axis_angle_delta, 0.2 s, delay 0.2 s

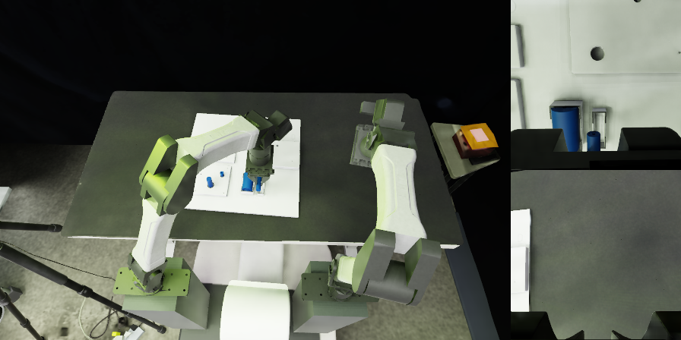R 290 -306 168, 55 -10 -83, -18 -98 0, 29. L 283 -30 63, 17 0 -99, -6 -100 -1, 12. Camera -172 -42 878, 52 3 -85, 3 -100 -1

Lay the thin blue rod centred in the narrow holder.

right position: 0.0 0.0 0.0; rotation: -0.67 -0.59 0.45 0.1; gripper: 2.9
left position: 0.6 -0.8 -1.2; rotation: -0.76 -0.65 0.00 1.8; gripper: 0.0
